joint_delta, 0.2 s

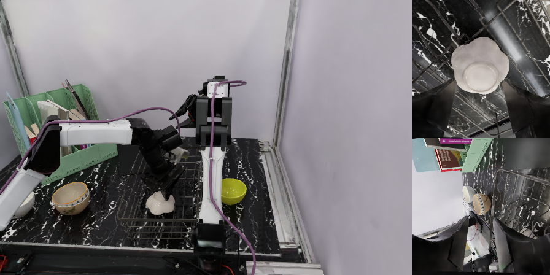R joints -2 121 116 -56 -58 22, 453 -166 247, 28 84 -46, 4 -49 -87, 38. L joints -62 135 123 -61 -9 -23, 247 -132 84, 28 -19 -94, -61 -79 -2, 69. Camera -547 -319 732, 87 4 -48, 4 -100 0

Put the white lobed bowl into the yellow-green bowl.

R500500500500500500501 L498494486524490496499
